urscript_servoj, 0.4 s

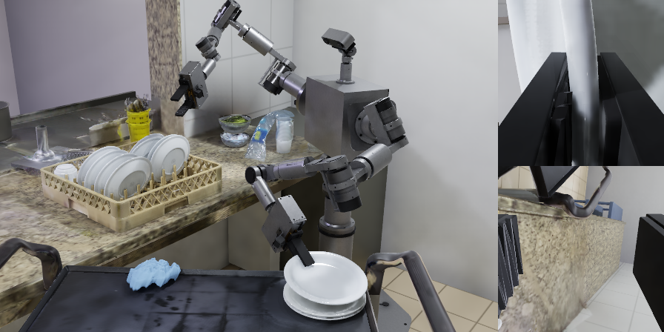R joints 41 47 -24 -95 70 21 -28, 528 -65 388, 63 67 -39, 27 28 92, 51. L joints 18 41 -6 -99 -74 125 -80, 361 595 119, -19 82 -54, 12 -52 -84, 8. Camera 928 1741 844, -32 -88 -34, -94 34 0
servoj([0.7230, 0.8248, -0.4209, -1.6517, 1.2281, 0.3656, -0.4918]) # right
rq_move(73) # right
servoj([0.3223, 0.7074, -0.1021, -1.7310, -1.2876, 2.1851, -1.3889]) # left
rq_move(228) # left

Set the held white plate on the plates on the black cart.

rq_move(71) # right
servoj([0.3528, 0.7256, -0.0852, -1.7144, -1.2680, 2.1519, -1.4011]) # left
rq_move(254) # left
